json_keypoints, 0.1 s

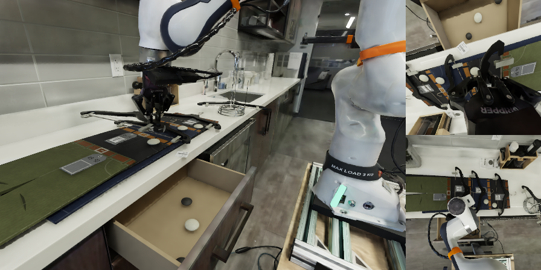R 537 233 324, 14 -2 -99, 23 97 1, 23. Camera 80 649 523, 50 -78 -37, -83 -55 3
{"arm": {"points": [521.0, 235.6, 442.9, 532.3, 211.6, 323.9, 542.2, 253.8, 324.2]}}

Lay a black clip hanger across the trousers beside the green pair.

{"arm": {"points": [524.6, 269.1, 406.5, 542.0, 253.0, 288.3, 547.3, 276.5, 288.3]}}
